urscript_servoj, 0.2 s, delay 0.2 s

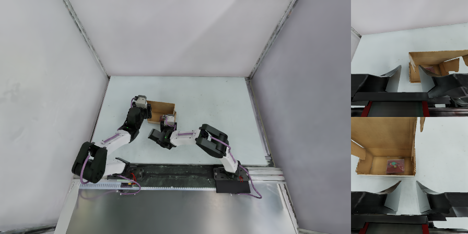R joints 69 120 76 -20 62 60, 282 51 58, 90 -12 -42, -13 -99 2, 44. L joints -21 72 29 28 -12 -3, 367 200 157, 96 -15 -26, -16 -99 -1, 53. Camera -179 2 985, 50 2 -87, 1 -100 -1
servoj([1.1999, 2.0985, 1.3276, -0.3454, 1.0796, 1.0495]) # right
rq_move(127) # right
servoj([-0.3734, 1.2646, 0.4999, 0.4905, -0.2083, -0.0475]) # left
rq_move(103) # left

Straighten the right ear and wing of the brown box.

servoj([1.1999, 2.0985, 1.3277, -0.3466, 1.0796, 1.0494]) # right
rq_move(129) # right
servoj([-0.3739, 1.2838, 0.5452, 0.4996, -0.2194, -0.0448]) # left
rq_move(215) # left
